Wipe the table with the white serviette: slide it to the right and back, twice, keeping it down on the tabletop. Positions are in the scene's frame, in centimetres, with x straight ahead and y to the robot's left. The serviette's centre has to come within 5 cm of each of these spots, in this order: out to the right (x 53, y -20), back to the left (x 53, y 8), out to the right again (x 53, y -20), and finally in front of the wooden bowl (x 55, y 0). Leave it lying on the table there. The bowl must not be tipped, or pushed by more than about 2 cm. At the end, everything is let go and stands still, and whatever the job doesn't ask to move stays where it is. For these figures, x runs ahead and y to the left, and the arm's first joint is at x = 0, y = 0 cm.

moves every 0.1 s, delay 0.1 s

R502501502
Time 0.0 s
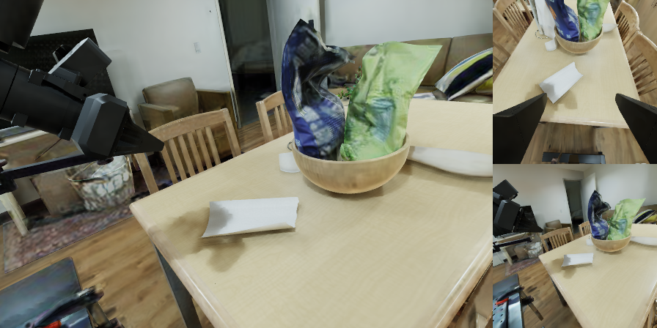C525 R460530342559564550565499424086

R507504507499500502500
R513509515498500504500
R519514523497501505500
R523521529496501507500
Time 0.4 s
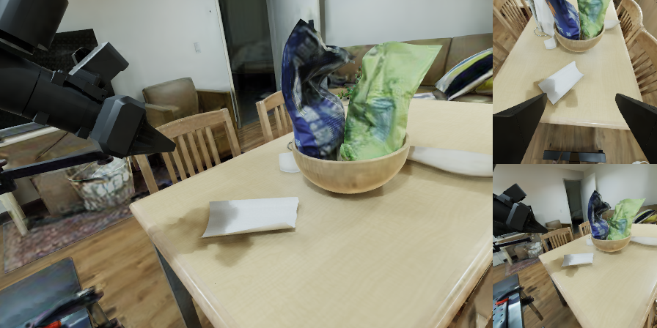C525 R463533346557567548565499424086

R526527534495500508500
R528535538494500508500
R528542540493501508500
R526548541494501509500
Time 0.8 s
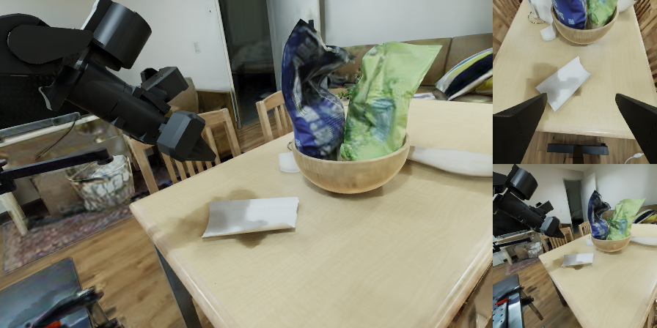C525 R474546360549576543565501424086

R523553539494501509500
R520557536493501508500
R516555531493501507500
R512552527494500506500
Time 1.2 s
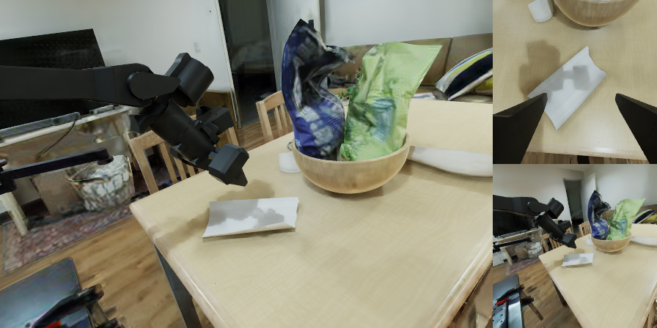C525 R482568375540585534564501423086

R509545521496500505500
R506534514497501503500
R504519508498501502500
R501508503
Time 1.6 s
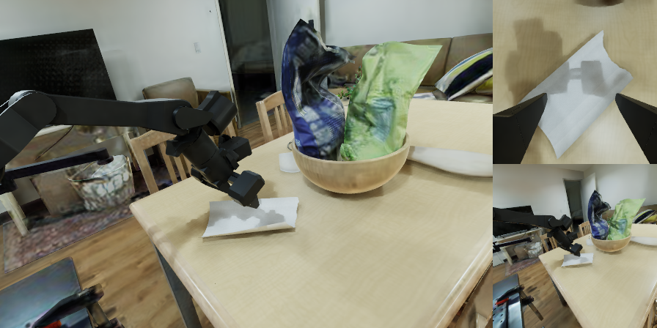C525 R484585383534590528564500423086

hold
hold
hold
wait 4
R501506501500500499460
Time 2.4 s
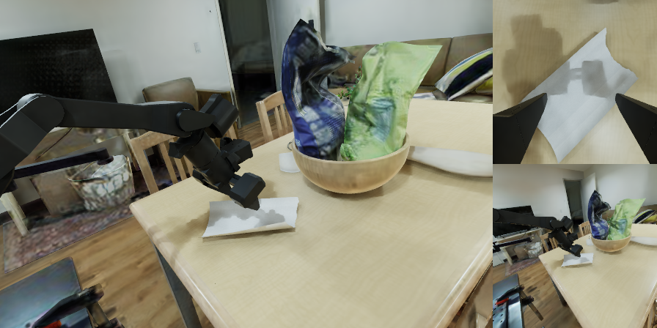C525 R484586383534590528564500423086

R503512502500500500460
R503515503500500500460
R502514503500500500460
R502512502500500500471
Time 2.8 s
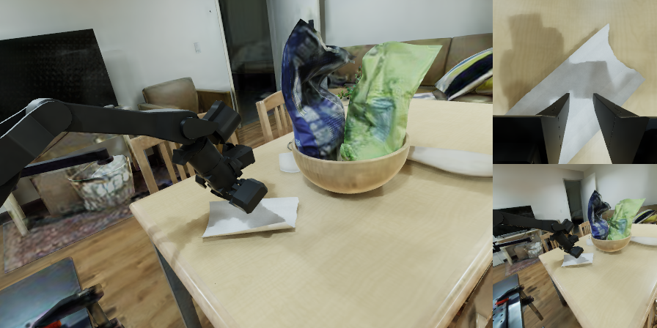C525 R485590384534590528563500423023

R502512502500500500482
R502514502
R502515502
R502515503
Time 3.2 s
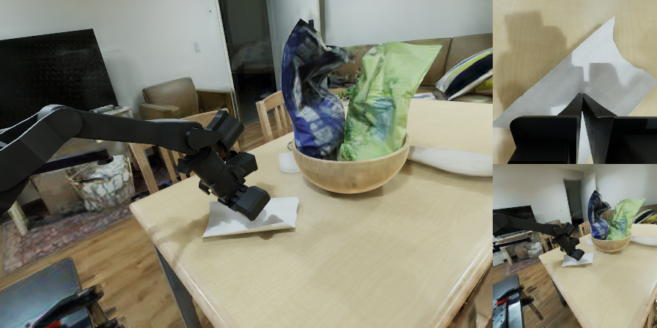C525 R486595384534590528563500423000

R502510501
R502510501
R502512502
R501513501
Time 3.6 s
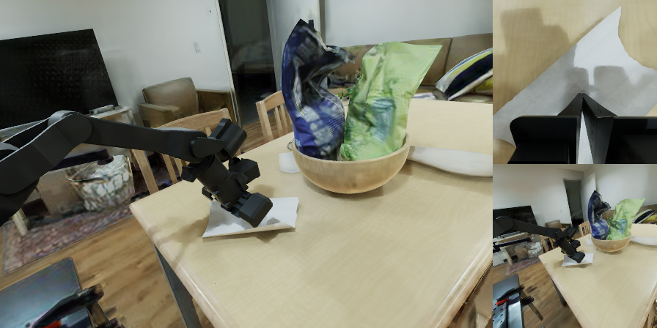C525 R487599385534590528563500423000

R500512500
R503507495
R506504489
R509503486
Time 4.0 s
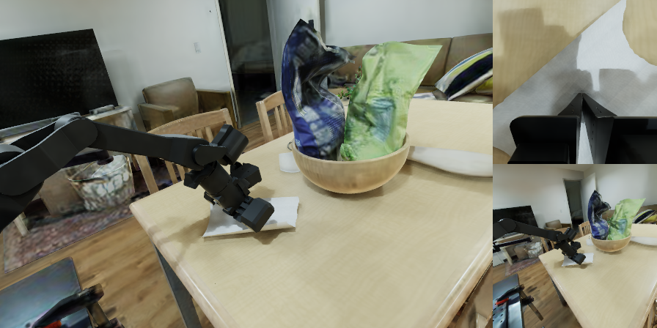C525 R487602385535589529563501423000

R509503485
R504504490
R505504490
R506504489
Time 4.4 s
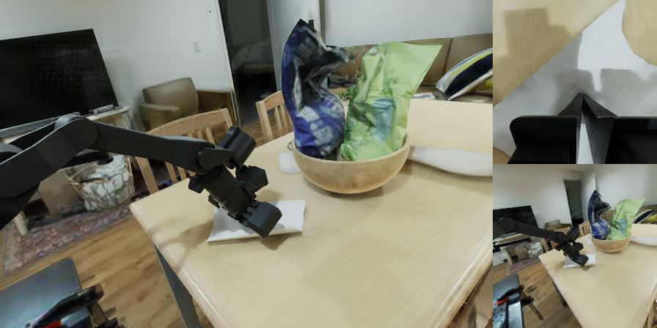C525 R490602381535589529563501423000

R508503485
R508504485
R507503485
R508503486
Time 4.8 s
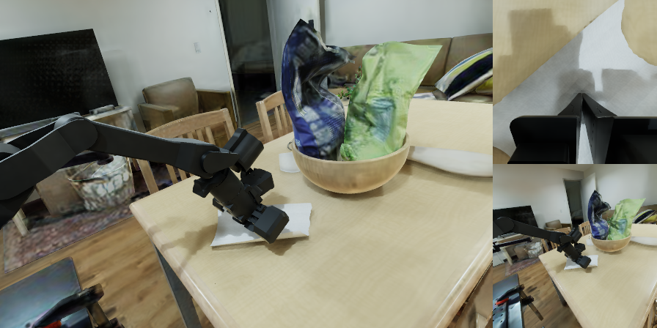C525 R494602376535589529563501423000

R508504486
R506503489
R505504488
R507503487
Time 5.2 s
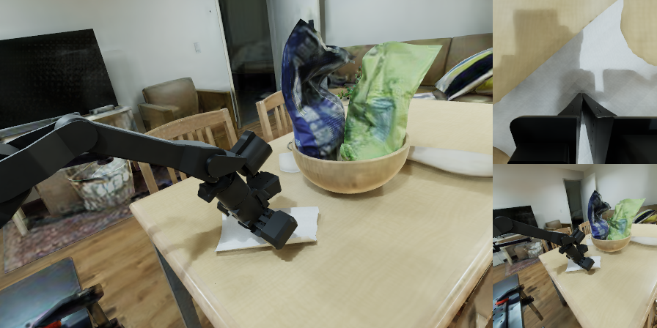C525 R496602372534589530563501423000

R508503485
R508504486
R507504486
R508503486
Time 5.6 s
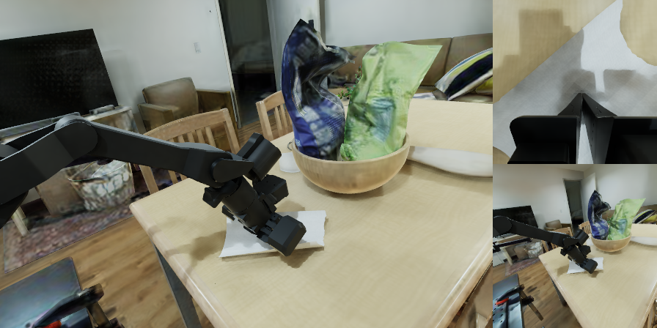C525 R500602367534589530563501423000

R508503486
R506503490
R505503489
R506503488
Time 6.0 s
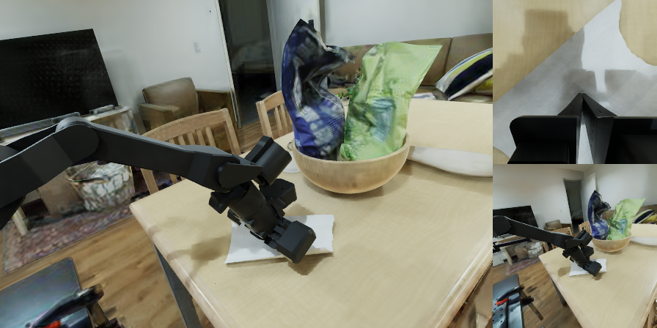C525 R503602363534589530563501423000

R508504485
R508503486
R507503486
R508504486
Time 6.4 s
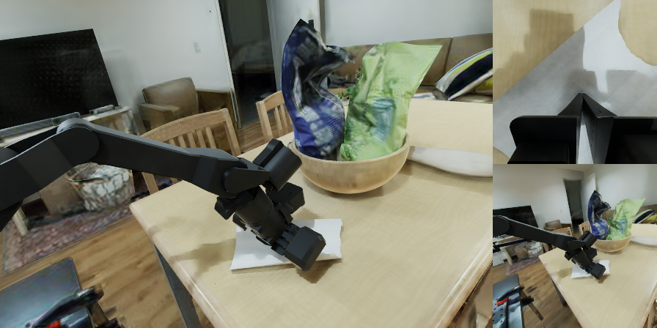C525 R506602358534589530563502423000

R508503486
R505503489
R506504489
R507503488
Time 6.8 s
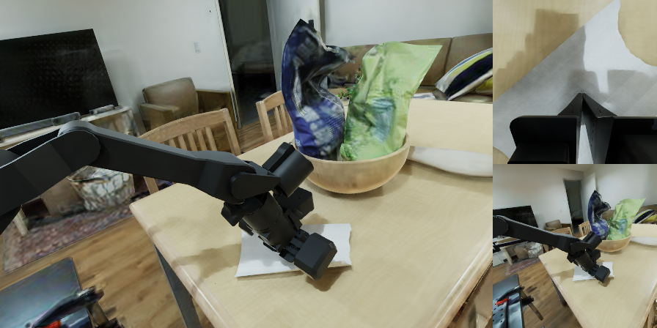C525 R509602354534589530563502423000

R508503486
R508504485
R508503486
R508502486
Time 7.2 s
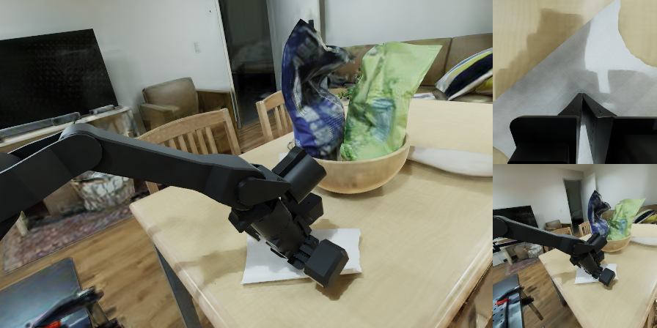C525 R512602349534589530563502423000

R508503486
R505504489
R505504490
R506504488
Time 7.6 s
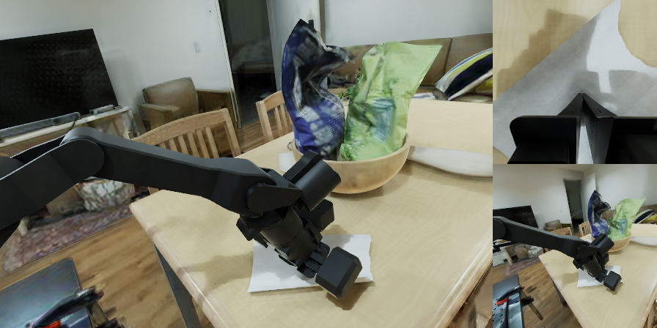C525 R515602345534589530563502423000

R508502486
R508503485
R508504486
R508503486
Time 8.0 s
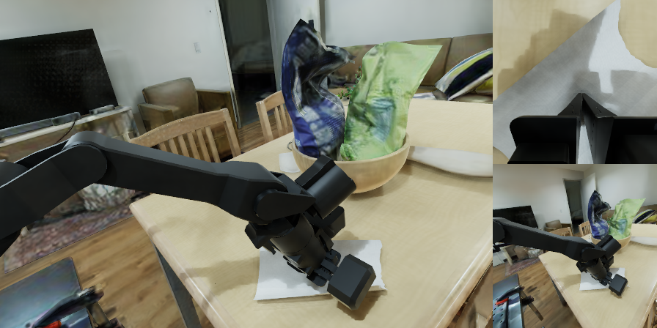C525 R518602340534589530563502423000

R507503486
R505504488
R505504489
R507503487
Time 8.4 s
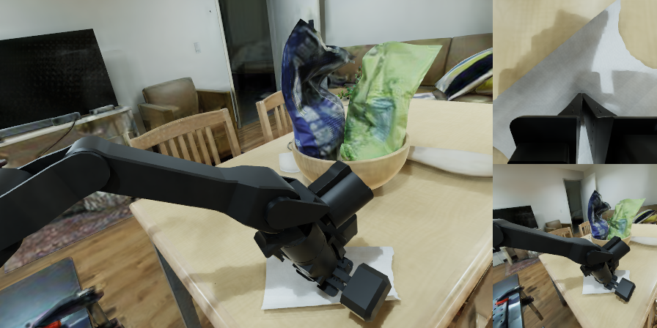C525 R521602336534589530563502423000

R508503487
R508504486
R504504492
R497504501
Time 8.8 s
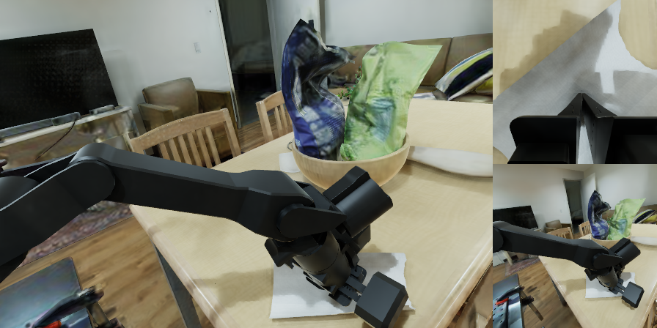C525 R524602331534589530563502423000

R491504508
R489504511
R488504512
R492504508
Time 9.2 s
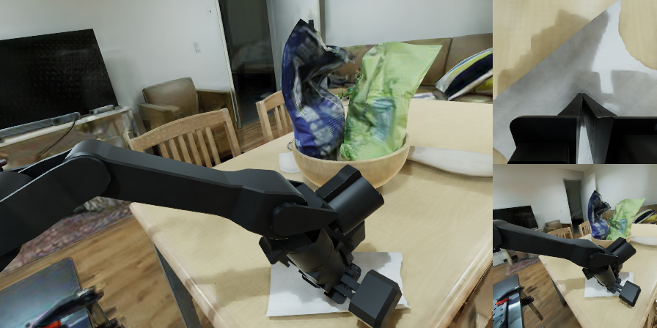C525 R522602333535589529563501422000

R491505508
R490503511
R488504512
R488504512
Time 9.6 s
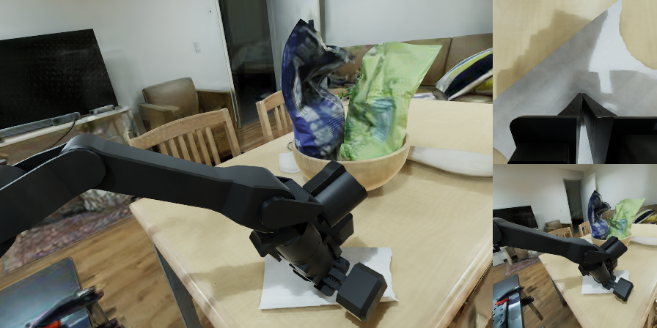C525 R519602337535589529563501422000

R488504512
R489504512
R489504512
R490503510
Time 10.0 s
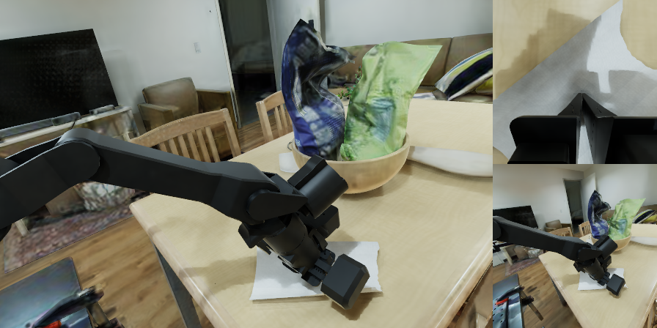C525 R515602341535589529563501422000

R489503510
R489503512
R488504512
R488504511
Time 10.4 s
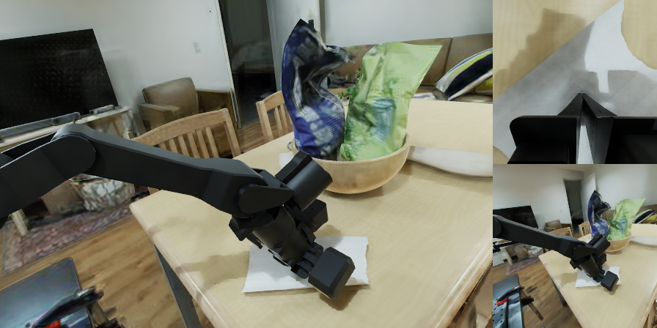C525 R512602345535589529563501422000

R488503513
R489504512
R488503512
R490504510
